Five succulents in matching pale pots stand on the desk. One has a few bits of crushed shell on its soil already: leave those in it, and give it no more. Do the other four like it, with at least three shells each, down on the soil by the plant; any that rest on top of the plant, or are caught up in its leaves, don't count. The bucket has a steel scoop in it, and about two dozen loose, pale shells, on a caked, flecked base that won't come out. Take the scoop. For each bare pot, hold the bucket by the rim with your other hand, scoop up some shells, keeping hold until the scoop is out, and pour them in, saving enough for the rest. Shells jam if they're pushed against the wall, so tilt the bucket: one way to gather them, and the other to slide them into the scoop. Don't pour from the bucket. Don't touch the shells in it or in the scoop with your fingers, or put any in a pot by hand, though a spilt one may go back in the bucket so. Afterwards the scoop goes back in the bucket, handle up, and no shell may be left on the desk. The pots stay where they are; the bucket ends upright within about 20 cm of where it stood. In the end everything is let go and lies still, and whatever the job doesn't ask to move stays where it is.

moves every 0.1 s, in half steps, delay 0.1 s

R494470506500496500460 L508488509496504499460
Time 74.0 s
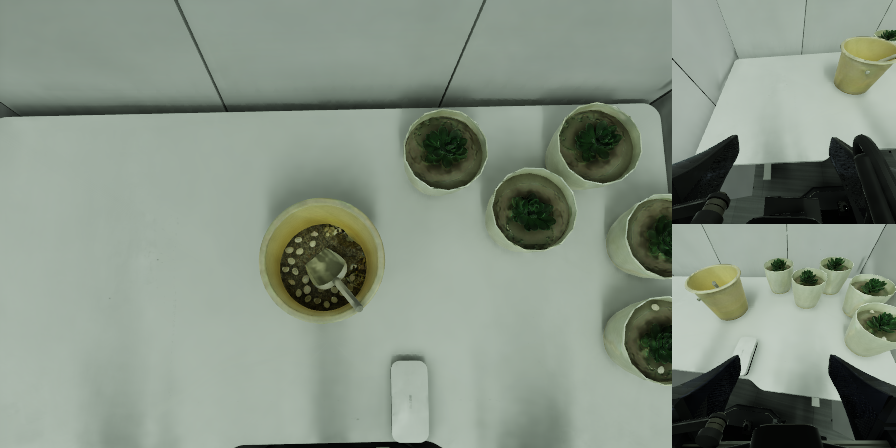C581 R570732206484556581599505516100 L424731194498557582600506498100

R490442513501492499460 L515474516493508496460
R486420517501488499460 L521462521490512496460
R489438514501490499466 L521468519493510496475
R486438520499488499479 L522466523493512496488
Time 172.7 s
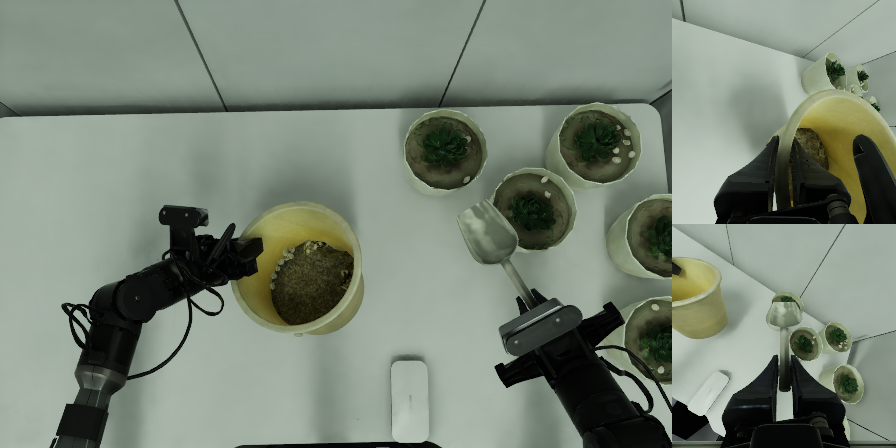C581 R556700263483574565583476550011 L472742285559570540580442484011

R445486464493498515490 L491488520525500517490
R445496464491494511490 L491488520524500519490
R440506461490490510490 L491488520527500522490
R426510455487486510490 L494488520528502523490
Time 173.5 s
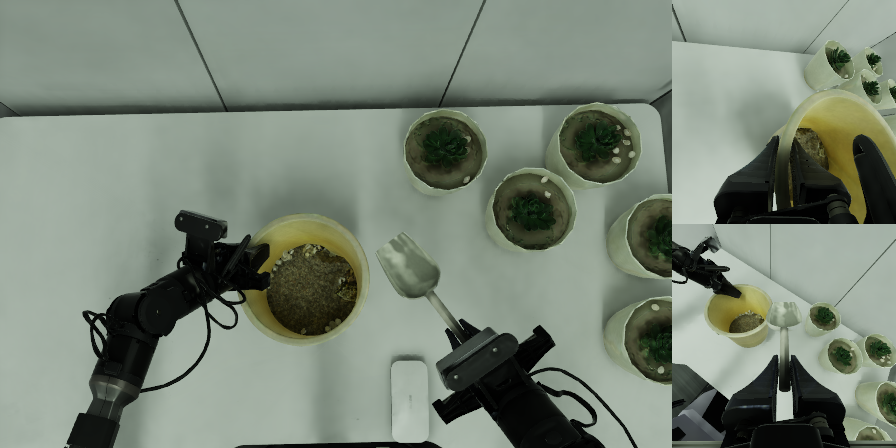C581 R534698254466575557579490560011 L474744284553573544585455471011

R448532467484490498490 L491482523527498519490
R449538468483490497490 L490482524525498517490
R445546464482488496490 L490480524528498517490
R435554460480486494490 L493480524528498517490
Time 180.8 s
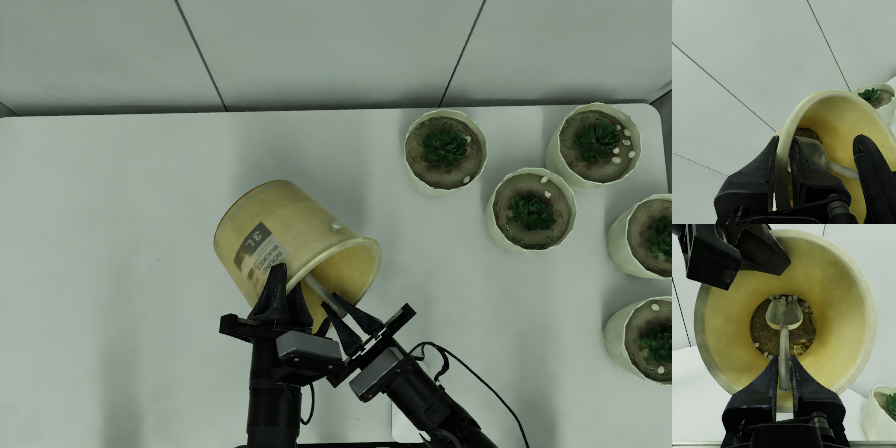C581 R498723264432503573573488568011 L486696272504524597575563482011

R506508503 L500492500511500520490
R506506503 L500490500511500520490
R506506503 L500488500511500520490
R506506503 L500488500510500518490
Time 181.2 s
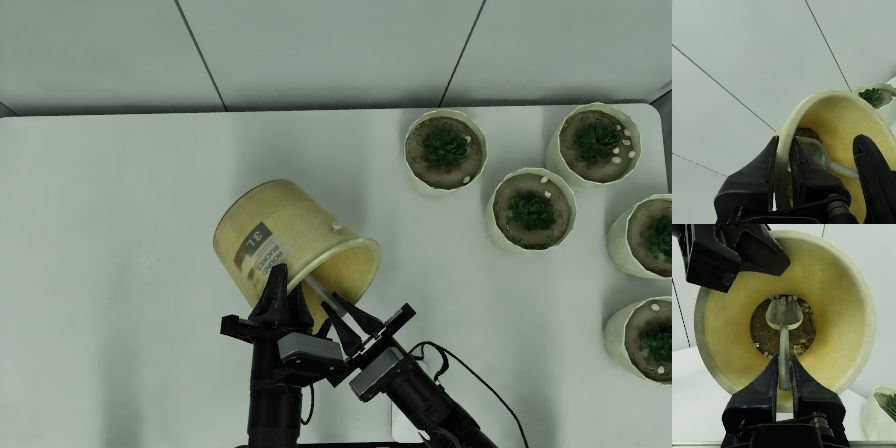C581 R498723264432502573573488568011 L486696272504522597574565482011

R506508503 L499490501508498514490
R504510501 L497494503506498511490
R504512501 L494498503504498507490
R501512501 L491496503
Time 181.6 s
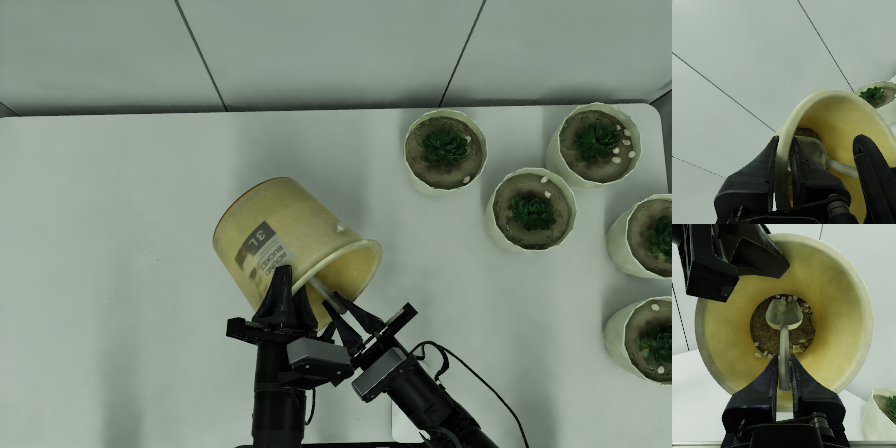C581 R499722264433500574573488567011 L488695272504520598570569483011

R501510501 L491494503
R501508501 L491494503
R501508501 L491494503
R501508501 L493494501
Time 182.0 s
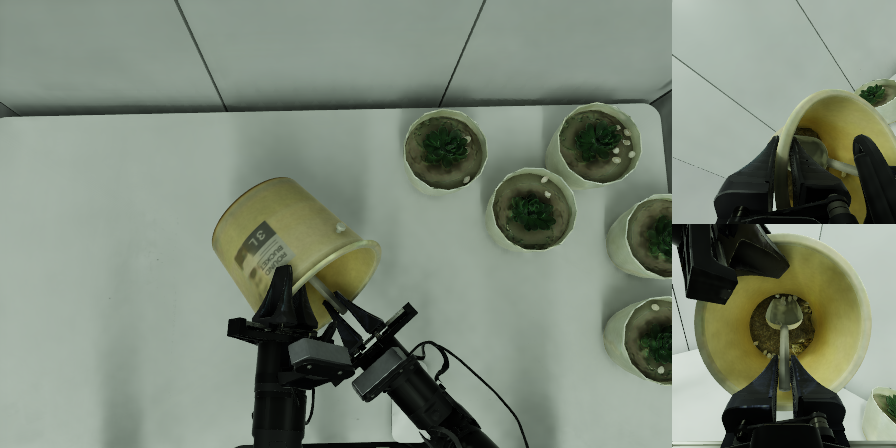C581 R499722264433500574573489567011 L487695272504519598569570483011

R500506500 L494496503
L496496501
hold
hold
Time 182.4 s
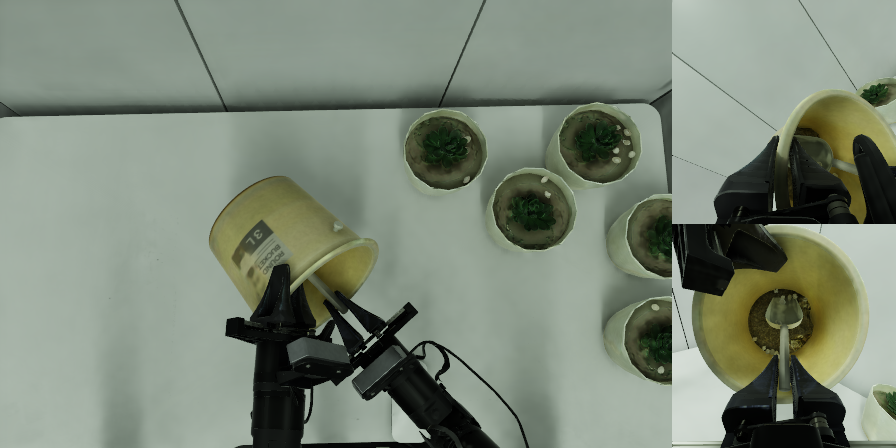C581 R499724265433502574573489567011 L487695272503519598569571484011

R499496499
R499494499
R499494499
R499494499
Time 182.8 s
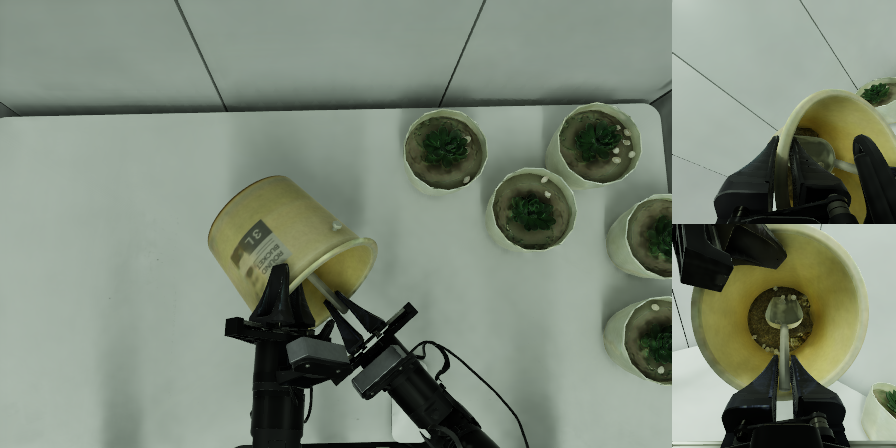C581 R499724265433503574573489567011 L487695272503519598569571484011

R503496494
R507496490504500501490
R510496487507500504490
R510488485511500509490
R506478483514498520490 L497494503
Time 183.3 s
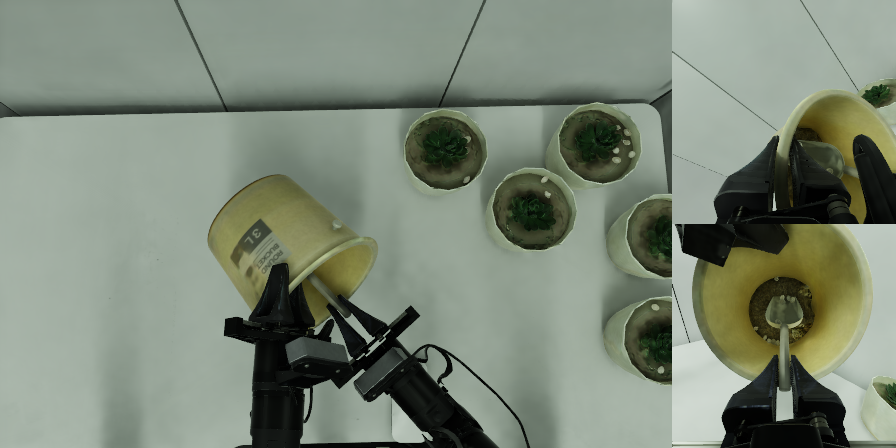C581 R500728263433505574573489567011 L486694272503518598569570485011

R504470482515498530490 L491486508
R496462482508494540490 L486472514
R490454482504492544490 L480464520
R486448483497490545490 L476460524
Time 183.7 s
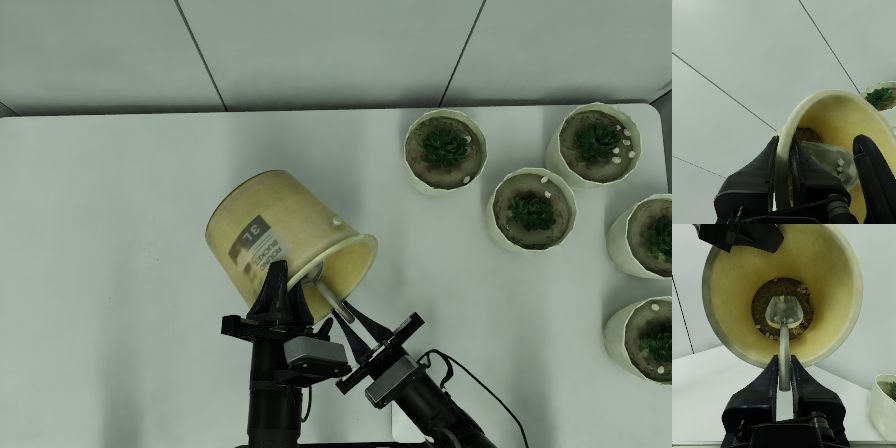C581 R502727261433495574574497567011 L486690273504517598569571485011

R482446481492488544490 L477462522
R482442484490488544490 L481466521
R482440484490488544490 L486470520
R487438487492490538490 L493480515496504499490
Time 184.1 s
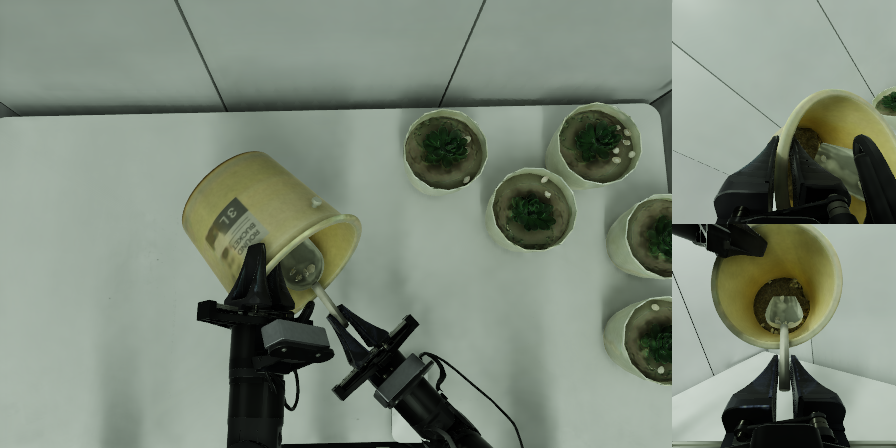C581 R500724260432489572570519569011 L480682277500517599569571487011

R492438489495492532490 L500488514496506499490
R507446479489496514490 L506514511489506491490
R522452468480496497490 L508536511482508484490
R529462464475498483490 L511554511478508480490
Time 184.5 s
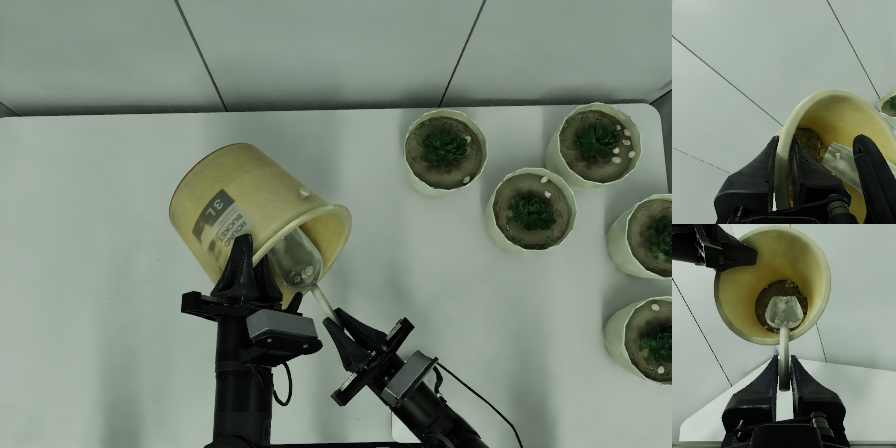C581 R500720258431489571565533568011 L478679279500519598571569486011

R530476462471498476490 L514560511475510477490
R527480465468498473490 L514564511476510476490
R524476468468498473490 L514568511476510476490
R520466472471498473490 L514572511473510473490
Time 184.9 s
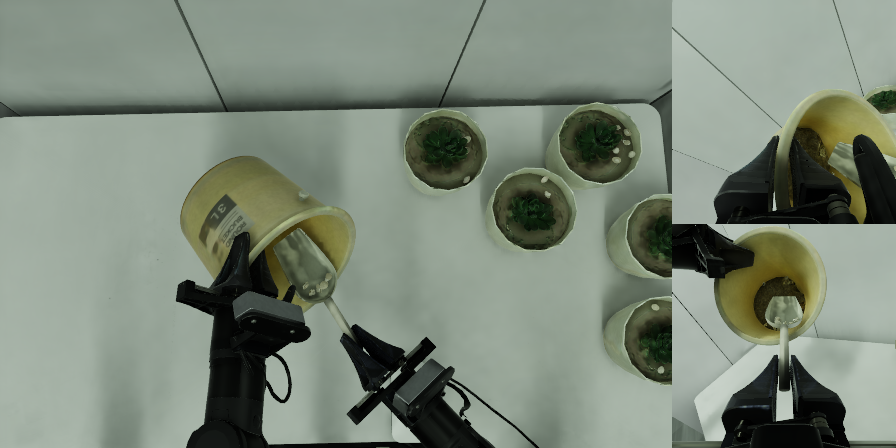C581 R505720252431515571571536561011 L476687280503531595578559479011

R519464473472498474490 L515572510472510471490
R516468476473498473490 L517574512472510469490
R513470479473498473490 L520576512472510469490
R510472482473496473490 L520580512472508466490
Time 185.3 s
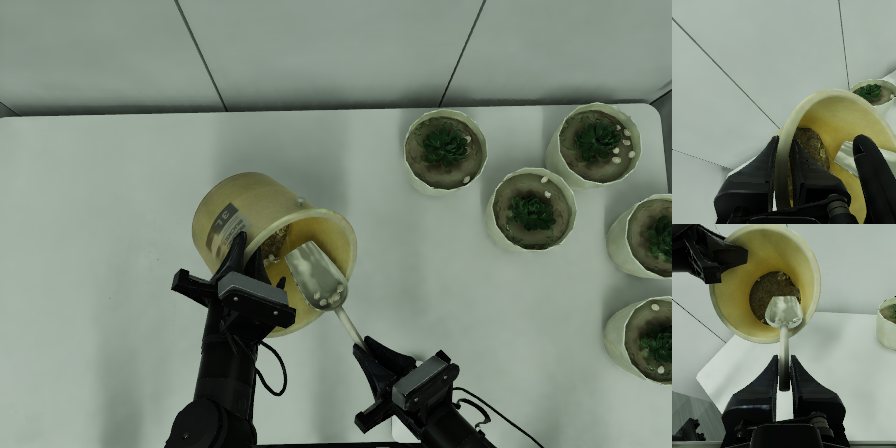C581 R509719249437542565578535552011 L475696281507544590584546471011

R509474483473496473490 L521584513471508464490
R509480483478496474490 L521592516468508459490
R509486483480496477490 L521598516467508454490
R504486490492496486490 L524570513478506463490
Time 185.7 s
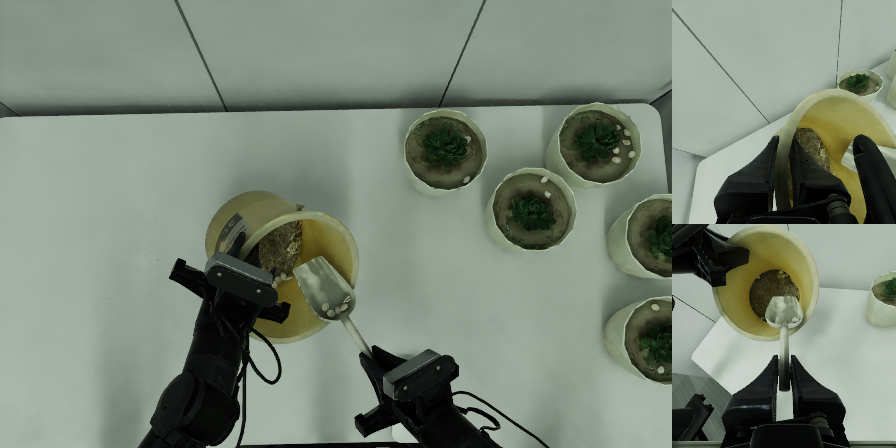C581 R511718246445563555583531547011 L473709282514557581589529464011

R516478485501496493490 L524568513479504462490
R529472478509494497490 L522572514479502459490
R527468479511494497490 L524558516483502460490
R536466479514496500490 L520560517479498459490
